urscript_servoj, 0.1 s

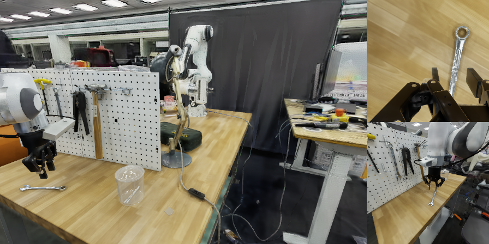R joints -4 23 27 -141 -38 162 -69, 422 225 65, 8 -1 -100, -82 -58 -6, 42. Camera 170 -492 444, 82 49 -30, 52 -86 1
servoj([-0.0632, 0.3944, 0.4678, -2.4645, -0.6667, 2.8264, -1.2049])
rq_move(133)

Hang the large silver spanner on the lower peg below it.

servoj([0.1299, 0.2457, 0.3501, -2.5185, -1.0110, 2.8287, -0.8937])
